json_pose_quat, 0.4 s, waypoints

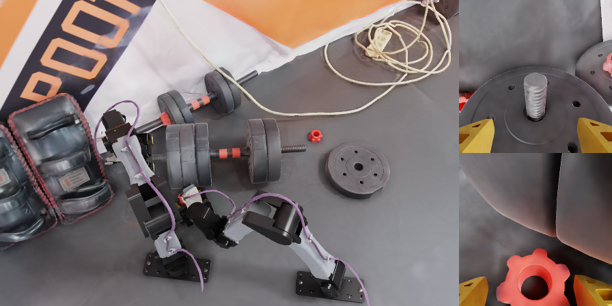R 220 243 18, 68 61 -40, 67 -74 1, 63. L 293 359 158, 41 -17 -90, 91 20 38, 62. Camera -361 20 1265, 53 7 -84, 13 -99 0
{"right": {"position": [0.220, 0.243, 0.018], "rotation": [0.193, -0.778, -0.306, -0.513], "gripper": 0.063}, "left": {"position": [0.293, 0.359, 0.158], "rotation": [0.218, 0.630, 0.742, 0.068], "gripper": 0.062}}

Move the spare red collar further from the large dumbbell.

{"right": {"position": [0.221, 0.245, 0.021], "rotation": [0.197, -0.776, -0.303, -0.517], "gripper": 0.062}}
